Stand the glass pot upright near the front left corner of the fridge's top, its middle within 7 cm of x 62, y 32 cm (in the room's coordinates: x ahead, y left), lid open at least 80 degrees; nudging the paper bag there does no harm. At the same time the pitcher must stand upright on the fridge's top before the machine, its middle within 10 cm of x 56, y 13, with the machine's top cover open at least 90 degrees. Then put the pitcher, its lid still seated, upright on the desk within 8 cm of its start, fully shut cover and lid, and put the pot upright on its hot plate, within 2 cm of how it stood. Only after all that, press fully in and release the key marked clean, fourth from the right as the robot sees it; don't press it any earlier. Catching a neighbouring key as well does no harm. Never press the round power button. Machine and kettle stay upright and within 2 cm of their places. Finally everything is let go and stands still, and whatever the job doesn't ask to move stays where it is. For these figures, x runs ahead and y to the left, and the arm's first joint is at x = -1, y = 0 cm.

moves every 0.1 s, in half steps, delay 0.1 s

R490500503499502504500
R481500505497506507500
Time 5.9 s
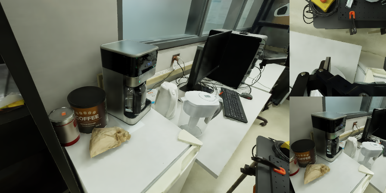C534 R631539362515597483441495419088e688464274

R455500510493512517500
R433500519492520525500
R414498528489526532500
R401498532489530534500
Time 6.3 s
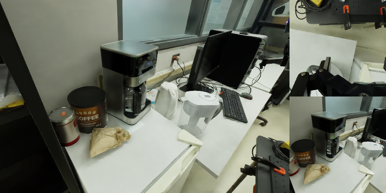C534 R624540362504598479438486423088e687463276

R415496531489526528500
R413496530488526530500
R406496532488528532500
R418496528489526528500
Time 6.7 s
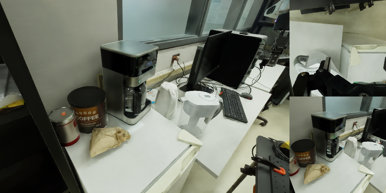C534 R613540366488596475433473431088e684462280

R416496529489526528500
R409494529488528530500
R419494526489526528500
R416494529489526528500
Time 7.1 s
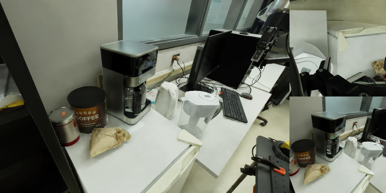C534 R601540369470591472431459440088e681461284

R410494531488528532500
R421494527489526528500
R416498527489524528489
R412498528489524528489
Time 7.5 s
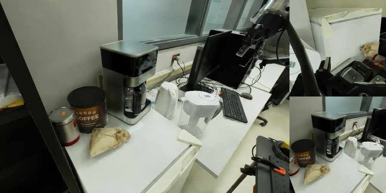C534 R589539373454584472432446451087e679460288

R414500527489522528492
R412502528489520528492
R408502531490518531491
R403502533492518531494
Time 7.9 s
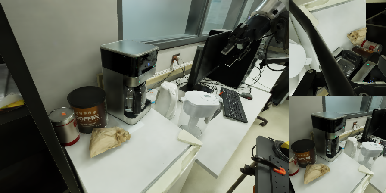C534 R577539376440575473435434462071e675460292

R428502530495512524500
R427502532495512524482
R420498533496512526482
R408496537495514530486
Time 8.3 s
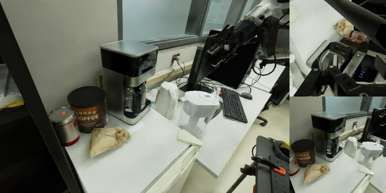C534 R564539379427563475443423471055e669460296

R422500534498510523495
R420502535496510522500
R414500537497512525500
R409498541496514526500
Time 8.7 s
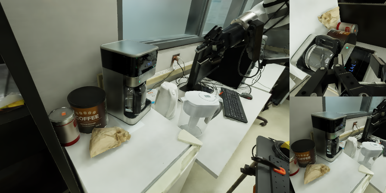C534 R553538381419554476451416477050e664460300

R423502537498512523500
R430504535499510519500
R438502532500510517500
R443498529500508517500
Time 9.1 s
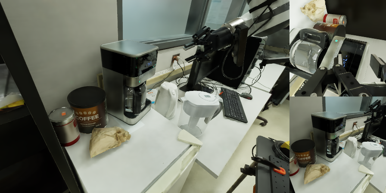C534 R541538385412542480461410483050e656461304

R449498525499508514500
R457498522499506513500
R464498516500504511500
R474496511502502507500
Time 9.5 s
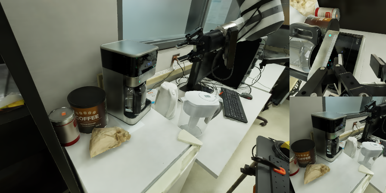C534 R535539388408537483466407486050e651462306

R477496508502502507500
R477494508502502507500
R475494509501502509500
R473496509501502509500
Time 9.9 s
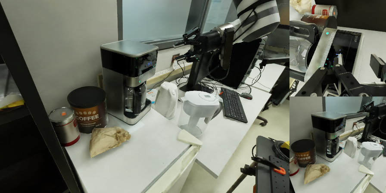C534 R533538389408535484467406486050e649463307

R477498508502500507500
R483500504
R488498504
R490496503
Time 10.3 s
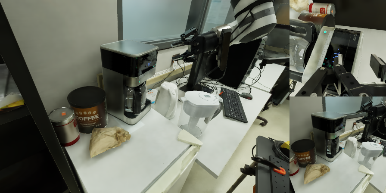C534 R531539389407533485469406487050e648463308

R491494501
R493494502
R493498502
R496500500
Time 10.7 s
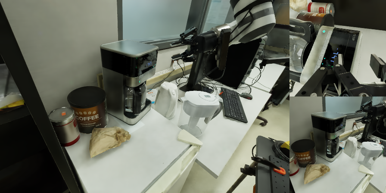C534 R530538390406532484470406486050e647463308

hold
hold
hold
hold
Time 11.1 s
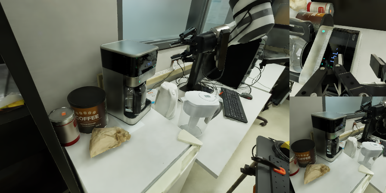C534 R530538390406531484471405486050e646464309

hold
R487498501
R471498502
R443500503
R425502505
R431506507
R431508512497504497500
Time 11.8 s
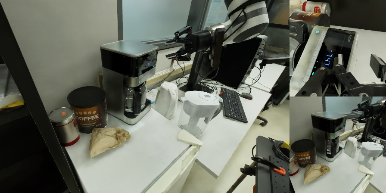C534 R522537389406530483473405485050e642465310

R440508515498506495500
R446506517496506494500
R453504516496506494500
R466502515495506496500
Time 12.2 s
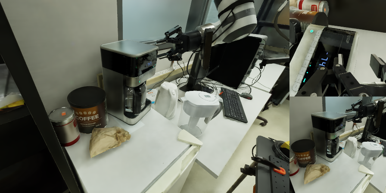C534 R515538389406530483473405484050e638467311

R473502515495506496500
R476502516495506496500
R478502517495506496500
R476502516495506496500
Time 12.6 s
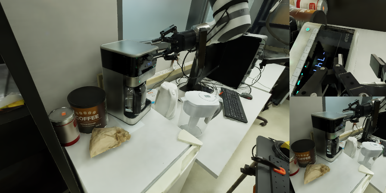C534 R511537390406530483473405484050e635468312

R482504514496506494500
R482504514496506494500
R483502515496506494500
R487502512495506496500
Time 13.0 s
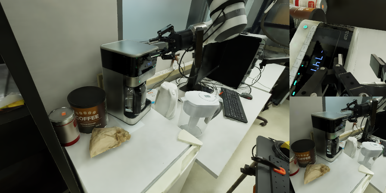C534 R508537391406530483473405484050e633469313

R491502512495506496500
R494504509495506496500
R494504509495506496500
R494504509497506497500
R494504509497506497500
R494504509497506497500
R494504509497506497500
R494504509497506497500
R494504509497506497500
R494504509497506497500
R494504509497506497500
R494504509497506497500
R494500509497506497500
R494496509497506497500
R494492509497506497500
R494486510497506497500
R492480510497506497500
R492472510497506497500
R489458513497506497500
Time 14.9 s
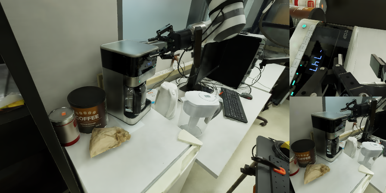C534 R508537392406530483473405485050e632470313

R486446514498506495500
R479424520498504495500
R472408523
R465390529499506497500
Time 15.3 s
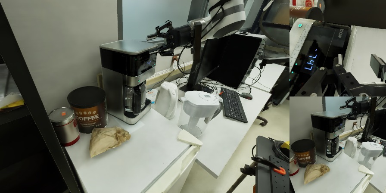C534 R505531393406530483472405486050e632470313

R462388532499508497500
R450386539497518503500
R441384546496528509500
R425388554496536516500
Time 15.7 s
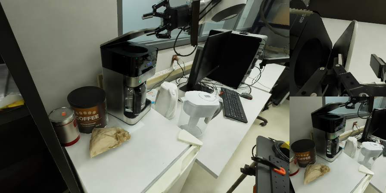C534 R499513398404526488475404486050e631470313

R414392561495540519500
R413414563495538519500
R413434563495534517500
R421450559495528513500
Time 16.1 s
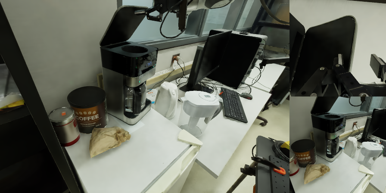C534 R488498405401516505484402490050e627473313

R420462561497528514500
R419468563497528514500
R431476555497524512500
R435484550499518508500
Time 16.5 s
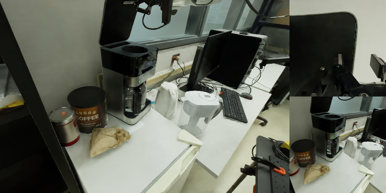C534 R479493410401509514489401492050e619478315

R443488546498514506500
R451488543498512506500
R458490541497510503500
R466492538497508503500
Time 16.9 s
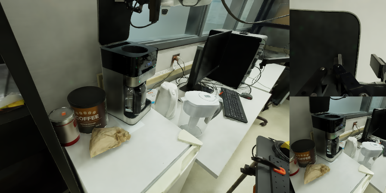C534 R471492415402506520492401491050e612486319

R472494534497506501500
R477494532
R480496529
R481496527496506499500
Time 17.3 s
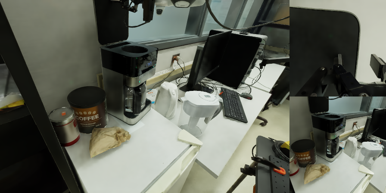C534 R467492417402505520493401492050e608492321

R482496525496506499500
R487496523
R493496519
R496496516
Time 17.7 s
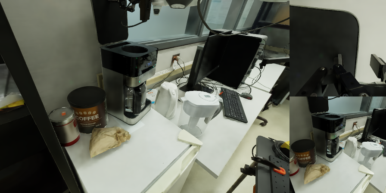C534 R465492419402505520494400492050e606496323

R501496513
R502496512
R504498512
R503498510
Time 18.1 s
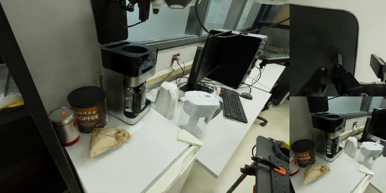C534 R464492420402505521493401492050e605497324

R502500505
hold
hold
hold
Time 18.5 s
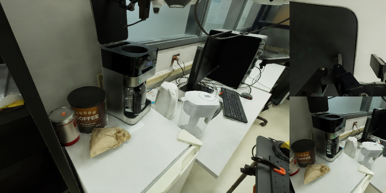C534 R465491421403506522493400493050e605497324

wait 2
R509502493
R520504486
R544510470
R568512452
R568508447
R580514433496496499500
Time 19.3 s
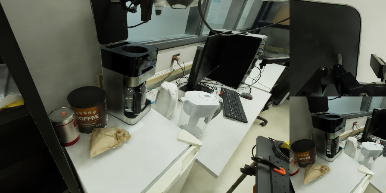C534 R468493421403506524493400494050e607493322

R587522420493494497500
R589530417489492496500
R590542413481490493500
R590552408475488492500
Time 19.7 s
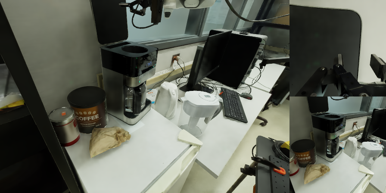C534 R478496416403509524490400499050e616482317

R579548415475488492500
R576556416469486490500
R576562416463484490500
R567554423465484491500
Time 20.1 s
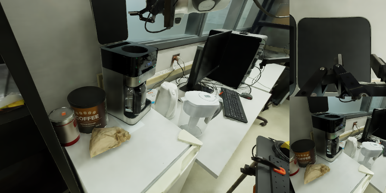C534 R486503411403516521486401510050e623475314

R569556424462484492500
R572558425459486490500
R566550431464486492500
R569552428462486492500
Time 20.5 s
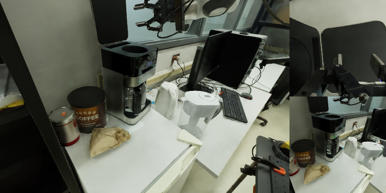C534 R495514405404525512479407529050e629471311

R572554425461486491500
R566546431464488492500
R568548430462488492500
R572550427459486490500
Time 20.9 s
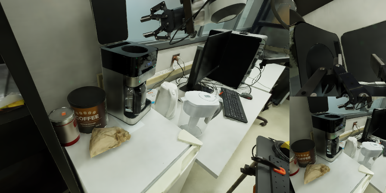C534 R501521400405531505474413542050e633468311

R565542433464488492500
R568546432462488492500
R571548429460488493500
R563542432464488494500
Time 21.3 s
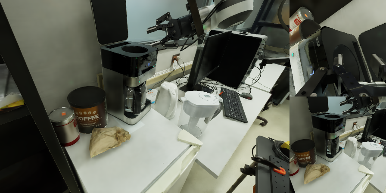C534 R508530395407537496467423555050e637467310

R560548435460490493488
R556554434456492491488
R544540442464494494491
R534550447462500494500
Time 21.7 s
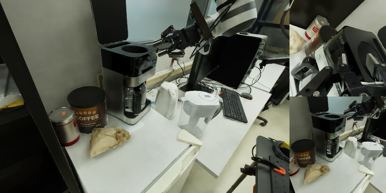C534 R516540389410541485461439569038e639466311

R524560449457504494500
R518546455465502495500
R509558461463506496500
R501566466459510495500
